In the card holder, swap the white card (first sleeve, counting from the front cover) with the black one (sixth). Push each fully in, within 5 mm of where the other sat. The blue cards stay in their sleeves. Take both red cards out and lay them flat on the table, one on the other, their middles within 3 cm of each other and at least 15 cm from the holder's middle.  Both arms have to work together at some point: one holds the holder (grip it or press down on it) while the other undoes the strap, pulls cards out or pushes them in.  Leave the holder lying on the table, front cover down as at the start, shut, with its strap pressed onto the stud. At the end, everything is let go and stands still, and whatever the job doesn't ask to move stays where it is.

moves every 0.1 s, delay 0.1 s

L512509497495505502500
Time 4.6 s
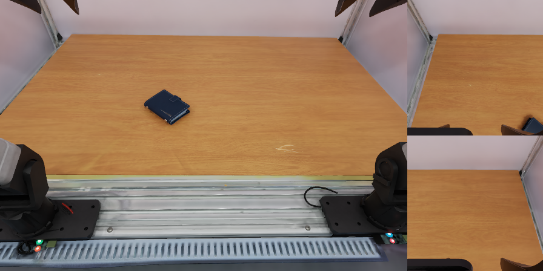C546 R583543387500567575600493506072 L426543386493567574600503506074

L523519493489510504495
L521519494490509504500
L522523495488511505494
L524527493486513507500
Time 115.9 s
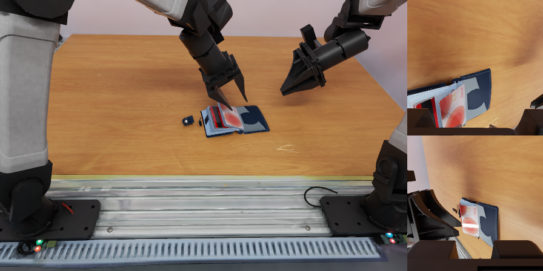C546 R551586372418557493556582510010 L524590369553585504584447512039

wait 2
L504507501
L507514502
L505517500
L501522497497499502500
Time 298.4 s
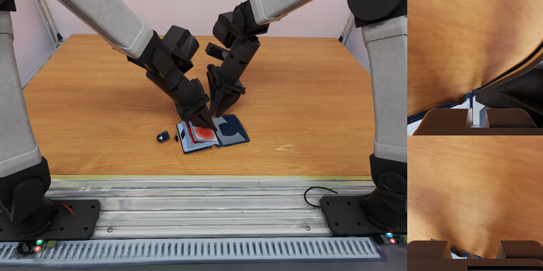C546 R510603370458590487586544527017 L510601358557582512579442520000

R503506498500499497500 L497489498500500496500
R502506498500499497500 L498489498500500496500
R503506498500499497500 L498489498500500496500
R503506498500499497500 L499490499500500496500
R503506498500499497500 L501492499500501497500
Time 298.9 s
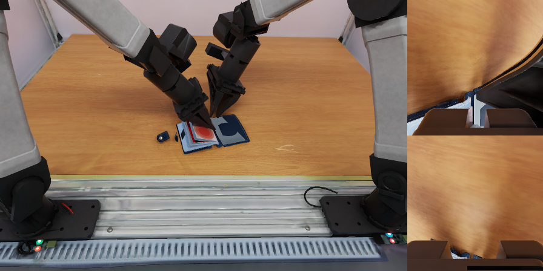C546 R510603370458590487586544527017 L509600358557581513579442521000

R503506498500499497500 L502494498499501497500
R503506498500499497500 L504495497499501497500
R503506498500499497500 L504496497499501497500
R503506498500499497500 L504496498
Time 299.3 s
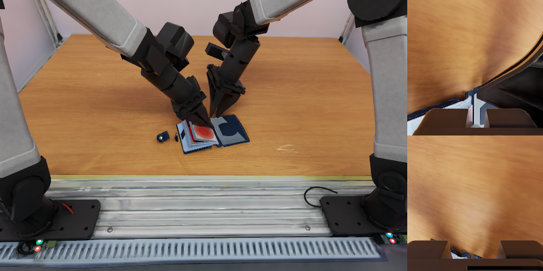C546 R510603370458590487586544527017 L508599358557581513578441521000

R503506498500499497500 L504497499
R503506498500499497500 L503497500
R503506498500499497500 L502498500
R503506498500499497500 L502499500
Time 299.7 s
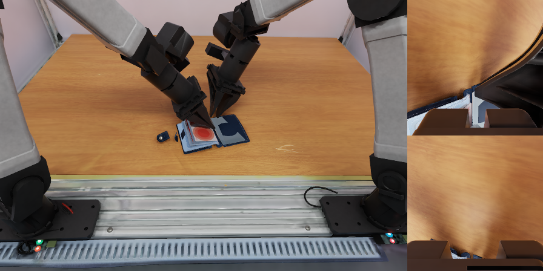C546 R510603370458590487586544527017 L509599358559580512577440520000

R503506498500499497500 L501499501
R503506498500499497500
R503506498500499497500
R503506498500499497500 L498499499
R503506498500499497500 L495497499
R503506498500499497500 L495498499
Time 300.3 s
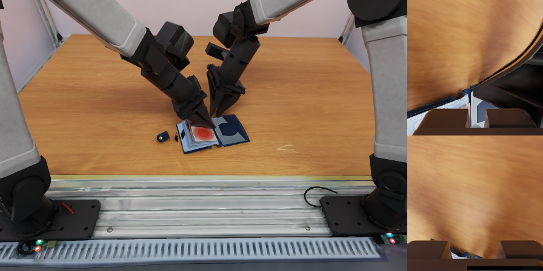C546 R510603370458590487586544527017 L509598358559579512577439520000

R503506498500499497500 L494501499
R503506498500499497500 L492505498
R503506498500499497500 L493507498
R503506498500499497500 L496506500
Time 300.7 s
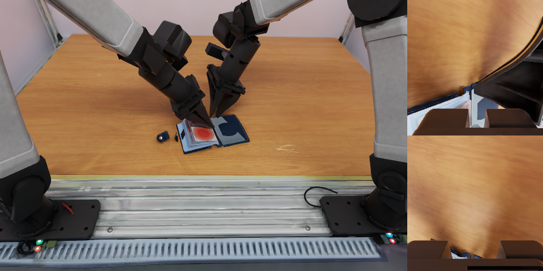C546 R510603370458590487586544527017 L508598357560579512577439521000

R503506498500499497500 L498506501
R503506498500499497500 L498507501
R503506498500499497500 L497508500
R503506498500499497500 L497508499
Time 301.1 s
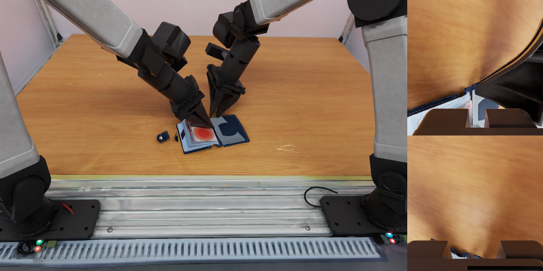C546 R510603370458590487586544527017 L508598358560579513576438520000

R503506498500499497500 L497508500
R503506498500499497500 L497508499
R503506498500499497500 L497508499
R503506498500499497500 L497508499
R503506498500499497500 L497507500
R503506498500499497500 L497506500
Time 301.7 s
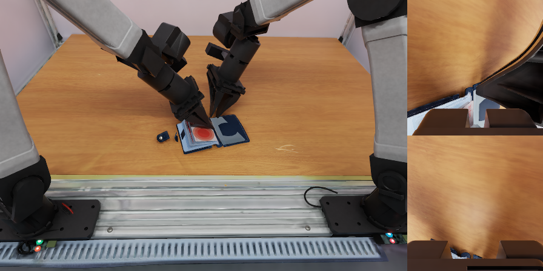C546 R510603370458590487586544527017 L507599358560579513576439520000

R503506498500499497500 L498504500
R503506498500499497500 L498504499
R503506498500499497500 L498504500
R503506498500499497500 L498504500
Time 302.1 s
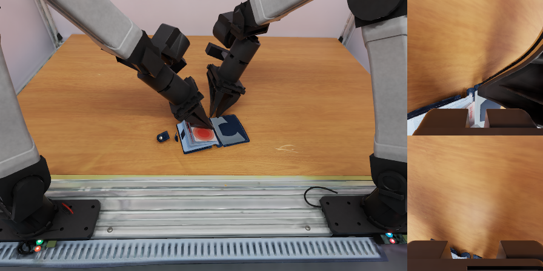C546 R510603370458590487586544527017 L507599358560579512576438521000

R503506498500499497500 L498504500
R503506498500499497500 L499504500
R503506498500499497500 L499503500
R503506498500499497500 L498503500
R503506498500499497500 L499503500
R503506498500499497500 L499503500
R503506498500499497500 L499503499
R503506498500499497500 L499502499
R503506498500499497500 L499502499
R503506498500499497500 L499502499
R503506498500499497500 L499502499
R503506498500499497500 L499502499
R503506498500499497500 L499502499
R503506498500499497500 L499502499
R502506498500499497500 L498503499
R503506498500499497500 L497503499
R503506498500499497500 L495503498
R503506498500499497500 L494504498
R503506498500499497500 L494504498
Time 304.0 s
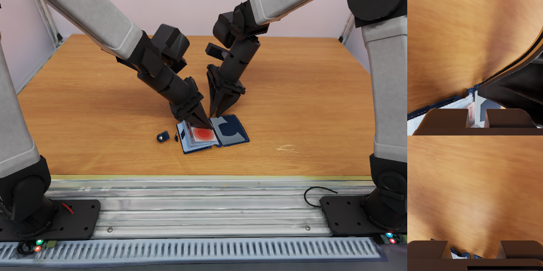C546 R510603370458590487586544527017 L507599358561579512576438520000

R503506498500499497500 L494504498
R502506498500499497500 L494504498
R503506498500499497500 L494504498
R503506498500499497500 L494504498
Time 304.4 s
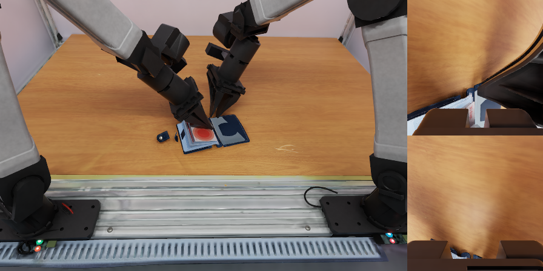C546 R510603370458590487586544527017 L507599358561578512576438519000

R503506498500499497500 L494504498
R503506498500499497500 L495503498
R503506498500499497500 L495503498
R503506498500499497500 L495503498
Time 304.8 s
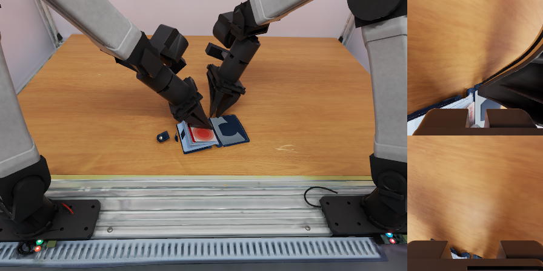C546 R510603370458590487586544527017 L507599358562578512575437520000

R503506498500499497500 L496503498
R503506498500499497500 L496503498
R503506498500499497500 L496503498
R503506498500499497500 L496503498
R503506498500499497500 L496503498
R503506498500499497500 L496503498
R503506498500499497500 L496503498
R503506498500499497500 L496503498
R503506498500499497500 L497505498
R503506498500499497500 L497506499
R502506498500499497500 L498507499
R502506498500499497500 L499508499
R503506498500499497500 L499510499
R503506498500499497500 L500511499
R503506498500499497500 L500511499500499503500
R503506498500499497500 L499511499500499504500
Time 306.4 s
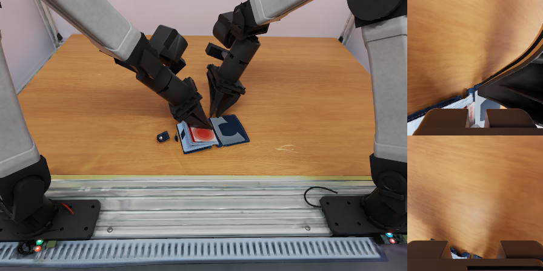C546 R510603370458590487586544527017 L507599358562577512575436519000

R503506498500499497500 L498511500500499504500
R503506498500499497500 L498511500500499504500
R503506498500499497500 L498511500500499504500
R503506498500499497500 L498511500500499504500
R503506498500499497500 L498511500500499504500
R503506498500499497500 L498511500500499504500
R503506498500499497500 L498511500500499504500
R503506498500499497500 L498511499500499504500
R503506498500499497500 L498511499500499504500
R503506498500499497500 L498511499500499504500
R503506498501499497500 L498511500500499504500
R503506498501499497500 L498511500500499504500
R503506498500499497500 L498511500500499504500
R503506498500499497500 L500511500500499504500
R503506498500499497500 L501512500500499504500
R503506498500499497500 L502512501500498504500
R503506498501499497500 L503513502500498504500
R503506498501499497500 L503513502500498505500
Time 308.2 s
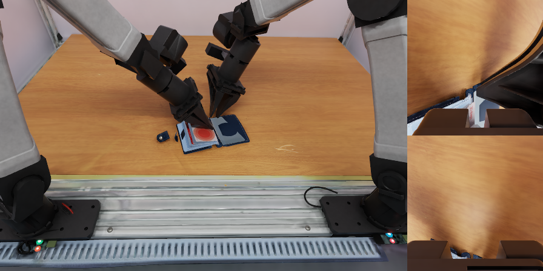C546 R510603370458590487586544527017 L508599358564576511574435519000

R503506498500499497500 L502513502500498505500
R503506498500499497500 L499513502500497506500
R503506498500499497500 L497513501500497506500
R503506498501499497500 L497513501500497506500
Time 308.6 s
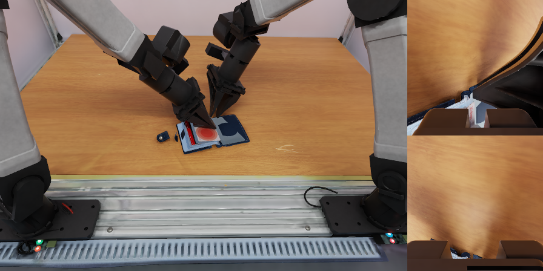C546 R510603370458590487586544527017 L509599358564576511574435518000

R503506498501499497500 L497513501500497506500
R503506498500499497500 L497513501500497506500
R503506498500499497500 L496513501500497506500
R503506498501499497500 L496513501500497506500
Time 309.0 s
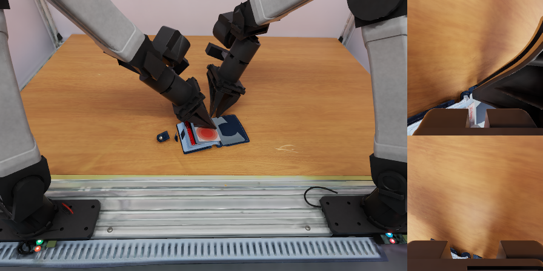C546 R510603370458590487586544527017 L509599358565576511573435518000

R503506498501499497500 L496513500499497506500
R503506498500499497500 L496513501499497506500
R503506498500499497500 L496513501499497506500
R503506498501499497500 L496512501500497506500
R503506498501499497500 L496512501500497506500
R503506498500499497500 L496512501500497506500
R503506498500499497500 L497513501500497506500
R503506498501499497500 L498513501500497506500
R503506498501499497500 L499514501500497506500
R503506498500499497500 L500514502499497506500
R503506498500499497500 L501515502499497506500
R502506498501499497500 L502515502500497507500
R502505498501499497504 L501514502500497507500
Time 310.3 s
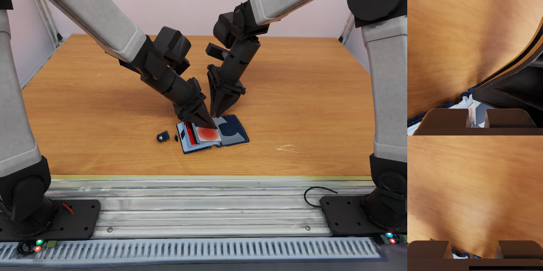C546 R511603370458590487586544526016 L510599358565575511573434518000

R502505498500499497505 L500514502500497507500
R501505498500499498506 L499513502500496506500
R501505498501499498506 L499513502501496506500
R501505498500499498506 L499513501500496507500
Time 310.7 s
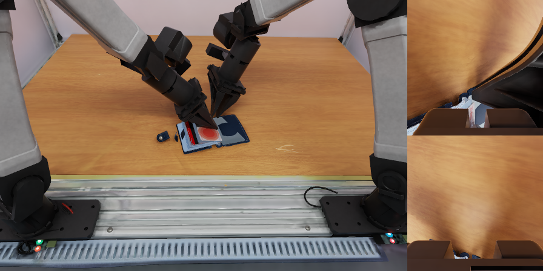C546 R511603370459590487586543526014 L510600359565576510573435518000

R501505498500499498506 L499513501500497507500
R501505498501498498506 L499513501500497506500
R501505498500498498506 L499513502501497506500
R501505498500499498506 L499513501500497506500
R501505498501499498506 L498513501500497506500
R501505498501498497506 L498513501500497506500
R501505498501498497506 L498513501500497506500
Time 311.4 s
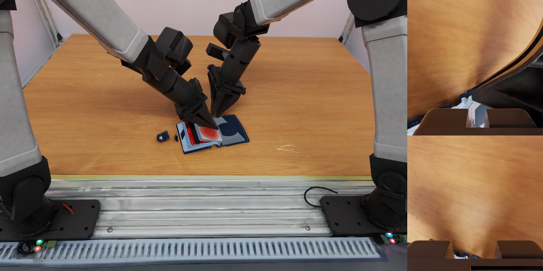C546 R511603370458590487586544526014 L511600359564576510574435518000

R501505498501499497506 L498512501500497506500
R501505498501499497506 L498513501500497506500
R501505498501499497506 L498513501500497506500
R501505498501498497506 L496511501500497506500
R501505498501498497506 L493510500500497506500
R501505498501498497506 L491509499500497506500
R501505498501499497506 L490508499501497506500
R501505498501498497506 L489506498501497506500
R501505498501499497506 L488505497501497506500
R502505498501499497505 L486504497501497506500
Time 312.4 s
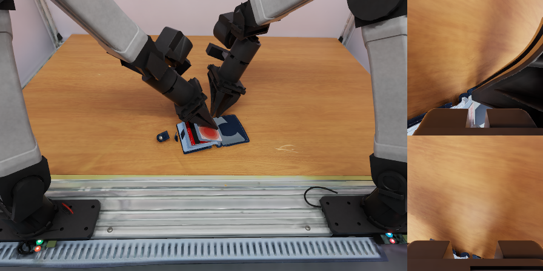C546 R511603370458590487586544526015 L510600358564576511574435518000

R502506498501499497500 L486503497500498505500
R503506498501499496500 L486501497500498505500
R503506498501499496500 L489500497500499505500
R503506498501499496500 L492498498501499504500
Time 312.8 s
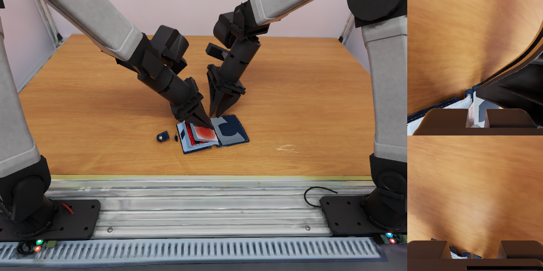C546 R510603370458590486586545526017 L508599358563577512575436519000

R503506498501499496500 L493495499501499503500
R503506498501498496500 L490488498501499503500
R503506498501499496500 L488482498
R503506499501498496500 L490483498503498508514
